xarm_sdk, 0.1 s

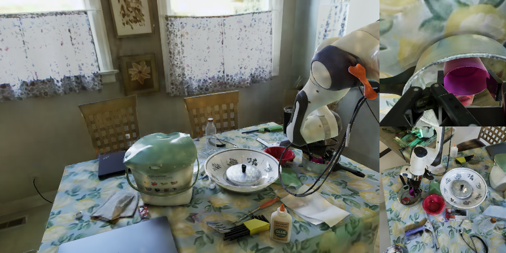R 382 -519 41, -7 -34 -94, 99 -15 -3, 57. Camera 160 554 629, 64 -68 -37, -75 -66 -7
arm.set_servo_cartesian([381.5, -519.3, 40.8, -178.4, 20.0, 82.1])
arm.set_gripper_position(549)

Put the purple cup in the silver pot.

arm.set_servo_cartesian([384.1, -524.7, 34.9, -179.5, 21.0, 81.8])
arm.set_gripper_position(160)
